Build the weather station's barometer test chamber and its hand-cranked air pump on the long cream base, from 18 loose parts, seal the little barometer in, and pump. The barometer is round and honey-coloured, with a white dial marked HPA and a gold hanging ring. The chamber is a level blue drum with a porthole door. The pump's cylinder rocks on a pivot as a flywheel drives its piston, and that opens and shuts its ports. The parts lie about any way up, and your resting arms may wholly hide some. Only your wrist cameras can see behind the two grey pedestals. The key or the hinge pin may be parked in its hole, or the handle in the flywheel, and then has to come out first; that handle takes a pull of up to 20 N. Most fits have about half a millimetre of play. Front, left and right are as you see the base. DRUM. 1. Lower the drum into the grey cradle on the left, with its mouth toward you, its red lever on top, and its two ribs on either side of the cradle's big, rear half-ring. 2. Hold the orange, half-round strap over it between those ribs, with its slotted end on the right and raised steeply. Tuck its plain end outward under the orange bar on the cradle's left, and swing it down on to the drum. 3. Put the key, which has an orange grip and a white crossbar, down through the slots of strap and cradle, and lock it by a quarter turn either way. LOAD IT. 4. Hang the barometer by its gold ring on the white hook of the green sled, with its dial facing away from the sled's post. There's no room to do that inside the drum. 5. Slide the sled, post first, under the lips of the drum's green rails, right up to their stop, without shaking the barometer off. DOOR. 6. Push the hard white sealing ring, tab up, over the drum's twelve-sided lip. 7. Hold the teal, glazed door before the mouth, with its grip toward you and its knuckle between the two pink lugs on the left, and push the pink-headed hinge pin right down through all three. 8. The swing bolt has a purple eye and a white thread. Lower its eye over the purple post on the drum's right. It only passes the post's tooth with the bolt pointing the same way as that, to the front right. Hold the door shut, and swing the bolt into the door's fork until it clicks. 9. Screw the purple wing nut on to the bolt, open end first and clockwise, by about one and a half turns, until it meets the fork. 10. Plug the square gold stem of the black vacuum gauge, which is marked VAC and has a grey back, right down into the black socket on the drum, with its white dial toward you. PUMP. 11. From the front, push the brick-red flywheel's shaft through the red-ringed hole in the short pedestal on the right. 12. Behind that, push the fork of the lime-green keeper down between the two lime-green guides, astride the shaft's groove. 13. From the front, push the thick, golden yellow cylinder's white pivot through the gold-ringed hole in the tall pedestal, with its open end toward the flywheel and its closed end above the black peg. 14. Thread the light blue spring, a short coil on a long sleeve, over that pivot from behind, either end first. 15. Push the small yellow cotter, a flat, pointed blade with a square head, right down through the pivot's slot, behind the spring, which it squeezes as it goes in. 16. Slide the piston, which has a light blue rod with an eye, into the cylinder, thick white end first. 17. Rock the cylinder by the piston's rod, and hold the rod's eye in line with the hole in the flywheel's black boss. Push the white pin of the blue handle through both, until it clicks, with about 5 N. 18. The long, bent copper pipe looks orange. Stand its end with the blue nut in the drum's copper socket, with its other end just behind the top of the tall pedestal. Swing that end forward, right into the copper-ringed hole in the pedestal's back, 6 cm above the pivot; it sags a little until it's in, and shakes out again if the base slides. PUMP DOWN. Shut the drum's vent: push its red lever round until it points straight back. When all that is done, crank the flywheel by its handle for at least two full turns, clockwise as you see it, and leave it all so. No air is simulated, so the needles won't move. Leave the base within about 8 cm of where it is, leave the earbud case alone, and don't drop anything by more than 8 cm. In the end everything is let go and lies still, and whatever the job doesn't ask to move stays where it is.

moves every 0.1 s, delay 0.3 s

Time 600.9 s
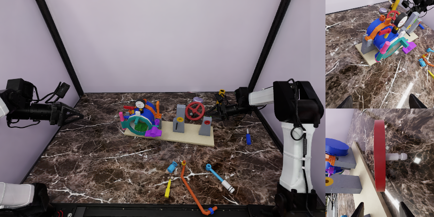C540 R555641409412542521547581535042 L416600366577549540559466427070

L503492493504503489500
L503490494504503490500
L503486496504503492500
L503487496504502492500
